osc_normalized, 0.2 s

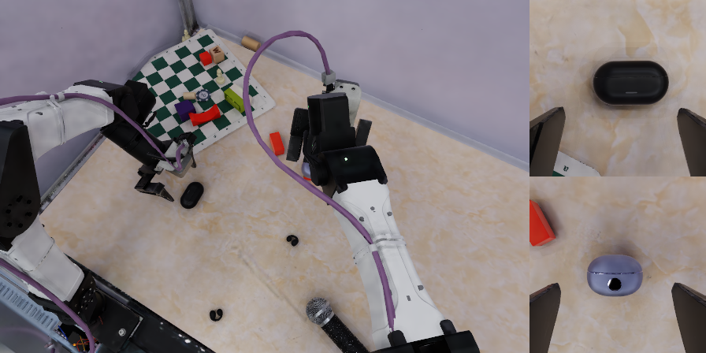R 490 48 134, 65 20 -73, 30 -95 0, 87. L 310 296 57, 4 -70 -71, -100 -5 -1, 86. Camera 142 -5 753, 35 19 -92, 49 -87 1

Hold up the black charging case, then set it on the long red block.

[0.001, -0.004, 0.003, 0.000, 0.000, 0.000, -0.99, 0.000, 0.000, 0.000, 0.000, 0.000, 0.000, -0.99]
